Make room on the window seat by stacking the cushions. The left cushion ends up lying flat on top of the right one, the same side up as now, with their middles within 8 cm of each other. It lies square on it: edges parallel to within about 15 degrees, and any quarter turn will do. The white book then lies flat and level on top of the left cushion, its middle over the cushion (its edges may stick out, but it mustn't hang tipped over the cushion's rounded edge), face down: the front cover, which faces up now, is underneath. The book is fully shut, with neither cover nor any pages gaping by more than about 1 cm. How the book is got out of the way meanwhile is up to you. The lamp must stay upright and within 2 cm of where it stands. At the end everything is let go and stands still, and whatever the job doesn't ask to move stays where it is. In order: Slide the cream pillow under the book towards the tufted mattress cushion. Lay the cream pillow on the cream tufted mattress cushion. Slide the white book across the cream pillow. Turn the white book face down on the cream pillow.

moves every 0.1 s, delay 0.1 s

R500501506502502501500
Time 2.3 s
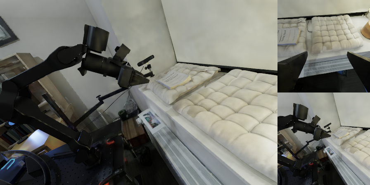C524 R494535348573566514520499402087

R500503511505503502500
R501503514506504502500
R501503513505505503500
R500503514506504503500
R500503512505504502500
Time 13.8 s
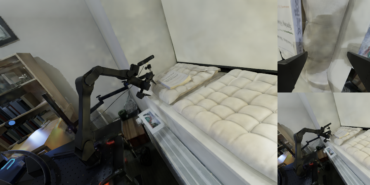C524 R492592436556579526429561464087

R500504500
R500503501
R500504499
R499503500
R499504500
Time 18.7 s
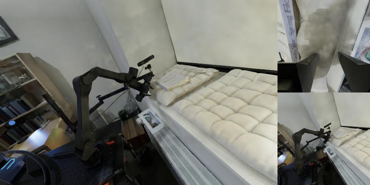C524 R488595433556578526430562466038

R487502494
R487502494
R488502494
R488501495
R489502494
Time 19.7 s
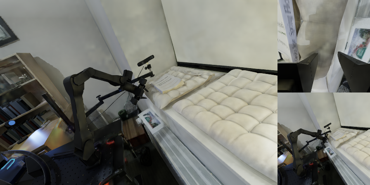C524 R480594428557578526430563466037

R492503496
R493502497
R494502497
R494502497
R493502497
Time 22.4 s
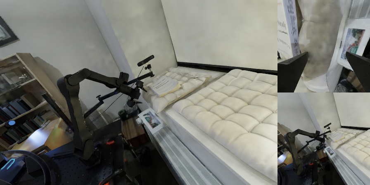C524 R473594425556579526430562465083

hold
hold
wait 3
R501502498503498494500
R502504497506495489500
R503504498508494486500
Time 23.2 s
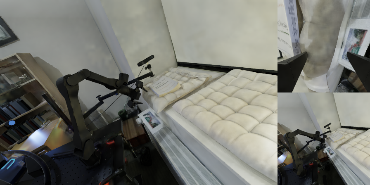C524 R474595425558577528431564465086

R504503499508494485500
R505502499508495486500
R504502500507496488500
R503502501505497491500
R504502501504497492500
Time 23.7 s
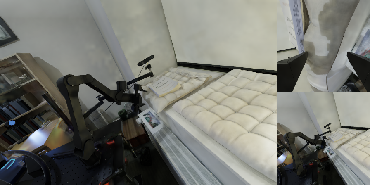C524 R476596424570556544452583470086

R503503500504497492500
R503502501505497491500
R503502501504498494500
R503501502503498495500
R503501503503499496500
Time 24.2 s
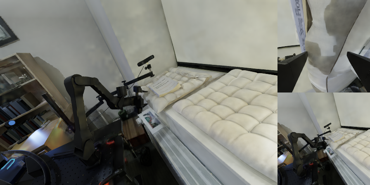C524 R478597425575542552466591475086

R503502502503499496500
R503502502503499496500
R503501503503499495500
R503502503503499495500
R502501502502499497500
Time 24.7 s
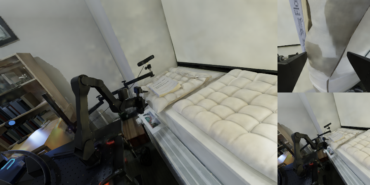C524 R480597426577533555474594480086

hold
hold
hold
hold
hold
R500500500500500500460
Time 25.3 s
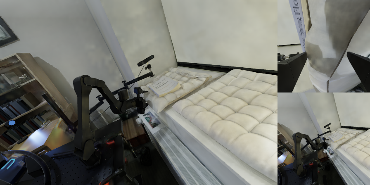C524 R480598427577531556476595481086

R500500500500500500460
R500500500500500499460
R500502499500500500460
R500500500500500500460
R500500500500500500465
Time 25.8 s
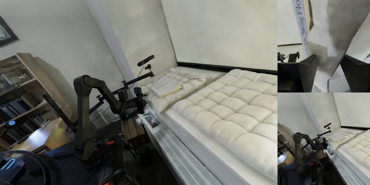C524 R480598427577531556476595481036

R500500500500500500465
R501500500500500500465
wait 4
R501488499499500492490
R503478496497499484490
R503473494496499479490
R502471496496498479490
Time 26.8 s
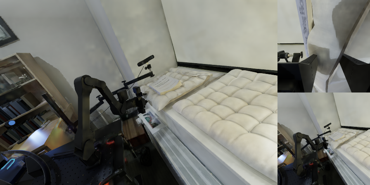C524 R482594425580523555488597478035

R505473492497499482490
R509475488498500484490
R509483488498500490490
R508488489499501494490
R507491490500501497490
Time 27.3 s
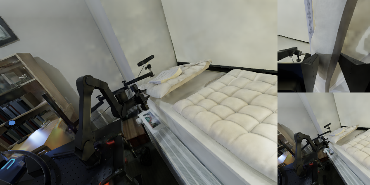C524 R485584421583505556512595473032

R508491490500501497490
R509490490500501497490
R505492493501501497490
R506494491
R507493490
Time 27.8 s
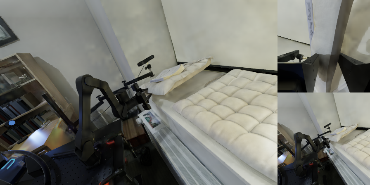C524 R489581417583503555515595473031

R508493488501502499490
R508494488
R508494487501502499490
R509493486
R506494490
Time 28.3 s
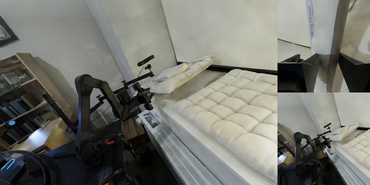C524 R493579411585501553515595474030

R506494490501502499490
R506493489502502499490
R506493487
R507492486502502499490
R506491488503502499490
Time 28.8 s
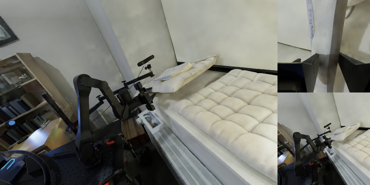C524 R496577406586501552514596475030

R507492487
R505492491
R504490491502500498490
R504490489503501498490
R505490488504501499490
